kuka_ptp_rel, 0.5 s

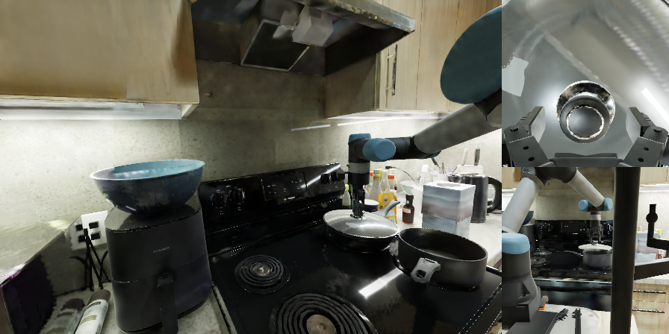R joints -221 -58 80 -112 -90 -74, 609 -350 117, 0 0 -100, 55 -84 0, 70. Camera 256 411 417, 81 -57 -14, -58 -81 -6

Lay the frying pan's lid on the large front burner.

PTP_REL {A1 0.02, A2 0.02, A3 0.10, A4 -0.09, A5 0.04, A6 0.01}
GRIP(65.8)
